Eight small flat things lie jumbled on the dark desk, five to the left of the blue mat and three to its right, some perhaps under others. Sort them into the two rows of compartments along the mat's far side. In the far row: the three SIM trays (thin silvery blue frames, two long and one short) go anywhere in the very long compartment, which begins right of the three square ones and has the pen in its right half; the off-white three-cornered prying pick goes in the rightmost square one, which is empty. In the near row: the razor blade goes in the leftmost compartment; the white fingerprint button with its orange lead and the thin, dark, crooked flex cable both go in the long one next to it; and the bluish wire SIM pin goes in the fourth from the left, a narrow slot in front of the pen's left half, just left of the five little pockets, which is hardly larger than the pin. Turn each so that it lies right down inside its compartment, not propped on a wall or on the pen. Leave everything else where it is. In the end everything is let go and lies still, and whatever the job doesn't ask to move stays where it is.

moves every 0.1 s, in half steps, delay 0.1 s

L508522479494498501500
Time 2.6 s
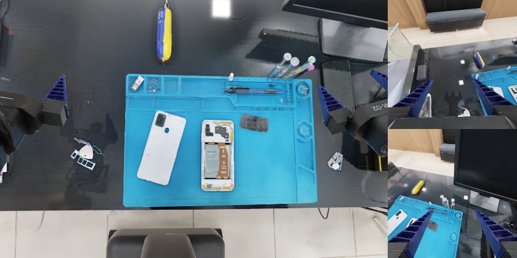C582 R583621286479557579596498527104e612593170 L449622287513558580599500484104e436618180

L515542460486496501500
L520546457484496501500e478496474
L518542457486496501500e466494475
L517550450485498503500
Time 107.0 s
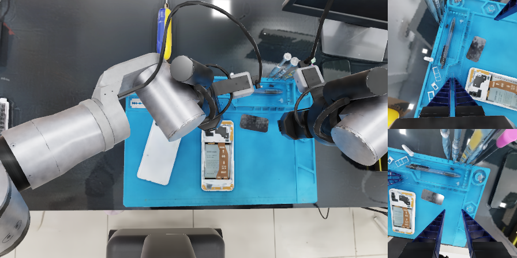C582 R574662270497599515598500521041e609580210 L535671283548587513526501403013e456580238

hold
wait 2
L498490500
L500480500
L492470499
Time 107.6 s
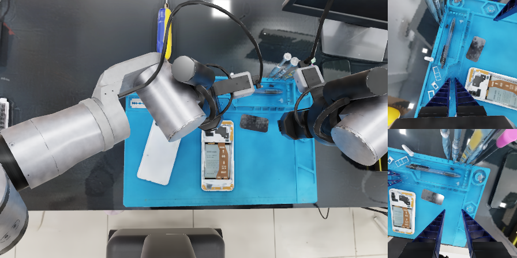C582 R574662270497599515598500521041e609580210 L534670283547587513526501404014e455579239

L483466495
L487480496
L499494496
hold
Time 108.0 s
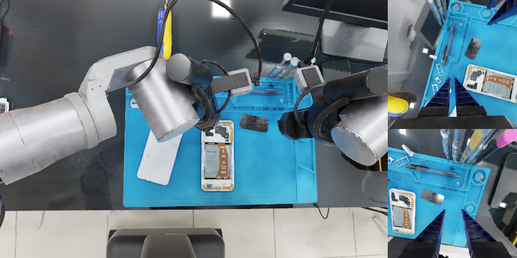C582 R574662270497599515598500521041e609580210 L532665283547587513526501403014e451576240

hold
hold
L472496489500494498540
L445492478500486498540
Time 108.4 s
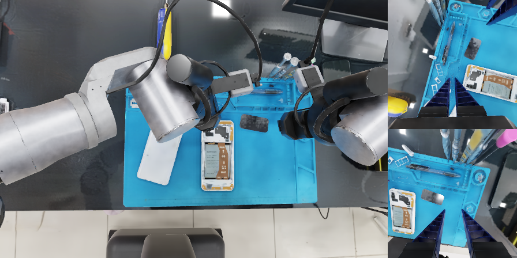C582 R574662270497599515598500521041e609580210 L530664282547587515529501404028e447575240

L444496473498488500540
L453492469498490498540
L442490471500486498540
L441492469500488500527
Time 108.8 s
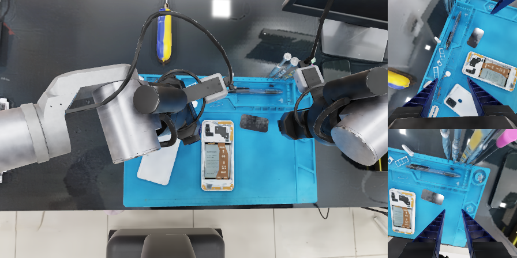C582 R574662270497599515598500521041e609580210 L518663279546587520538501408084e435573240

R472502509498498500500 L443492467498488500512
R444504516 L441492469498486498500e432508471
R434504518498496500500 L442492471500486498500e435510468
R438504517496496499500 L445490470498486498500
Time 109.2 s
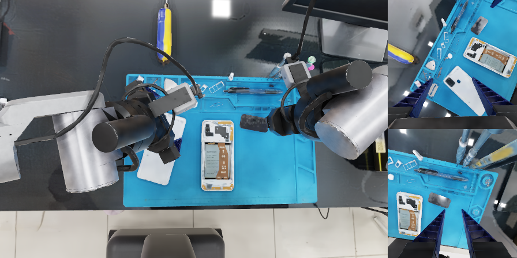C582 R566662272497599514597500522041e603582215 L503661272543587525549501413103e419572235

R433504520498496500500 L442488471498486498500
R433504520498496500500 L442490473500486498500
R434508518 L442490473500486498500
R433510520498496500500 L440490473500484500500
